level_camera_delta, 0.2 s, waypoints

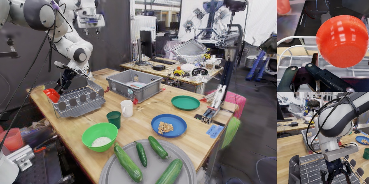R -544 363 823, -55 68 -50, -67 0 74, 88. Camera 502, -2 43 90, 100 5 0

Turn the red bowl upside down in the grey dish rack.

R492513498501500499500
